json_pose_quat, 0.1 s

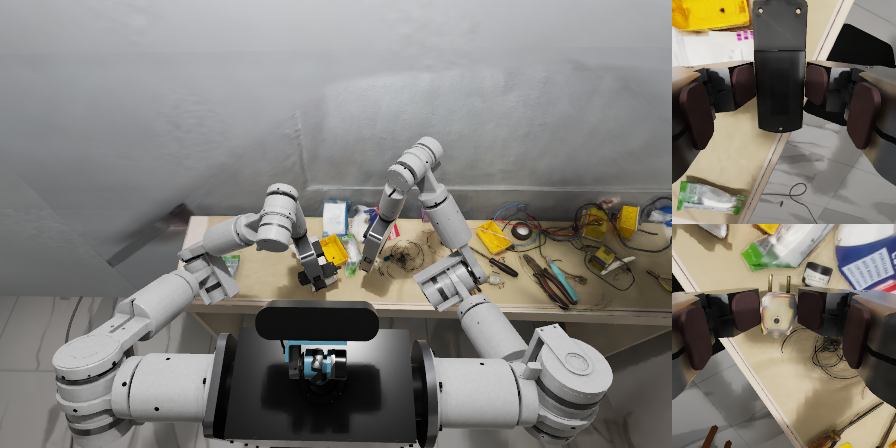R 449 -120 95, 5 8 -100, 87 -49 1, 26. L 384 53 112, 4 -10 -99, -94 -35 -1, 46. Camera -114 -38 1245, 51 3 -86, 2 -100 -2
{"right": {"position": [0.449, -0.120, 0.095], "rotation": [0.021, -0.863, -0.503, -0.041], "gripper": 0.026}, "left": {"position": [0.384, 0.053, 0.112], "rotation": [0.027, 0.819, -0.572, 0.044], "gripper": 0.046}}

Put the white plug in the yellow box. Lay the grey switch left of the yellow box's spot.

{"right": {"position": [0.456, -0.073, 0.095], "rotation": [0.026, -0.919, -0.390, -0.059], "gripper": 0.025}, "left": {"position": [0.406, 0.111, 0.112], "rotation": [0.023, 0.871, -0.490, 0.032]}}
